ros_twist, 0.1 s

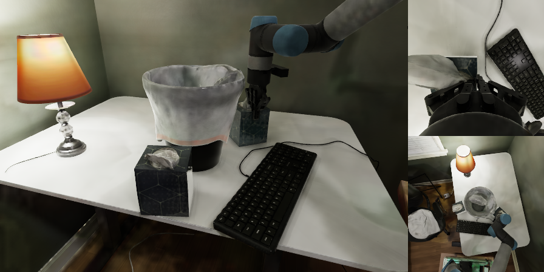R 559 -288 119, 0 0 -100, -74 67 0, 6. Camera 317 502 433, 44 -78 -44, -87 -49 0

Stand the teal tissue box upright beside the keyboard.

twist: {linear: {x: 0.000, y: 0.000, z: 0.010}, angular: {x: 0.00, y: 0.00, z: 0.00}}
gripper: {position: 0.000}
